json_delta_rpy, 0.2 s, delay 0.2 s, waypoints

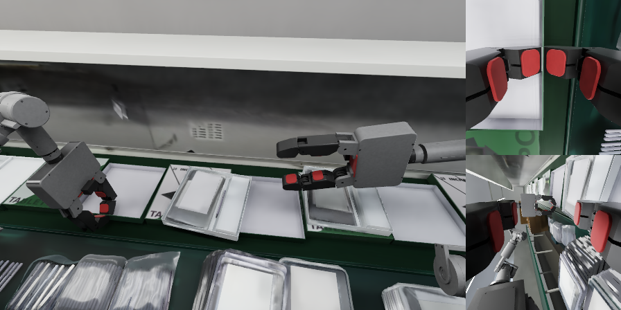R 567 -145 280, 12 96 -26, -3 -26 -97, 106. L 575 447 19, -2 -12 -99, -98 17 0, 2. Base. Head 0 42. Camera 135 1 715, 74 0 -67, -1 -100 0

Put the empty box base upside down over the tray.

{"right": {"position": {"x": 0.2, "y": -0.2, "z": 0.4}, "rotation": {"roll": -0.3, "pitch": 0.1, "yaw": 0.0}}, "left": {"position": {"x": 1.6, "y": -0.4, "z": 28.5}, "rotation": {"roll": -0.6, "pitch": -0.7, "yaw": 0.6}, "grip": 0.00}, "head": {"pan": 0.0, "tilt": -0.1}}
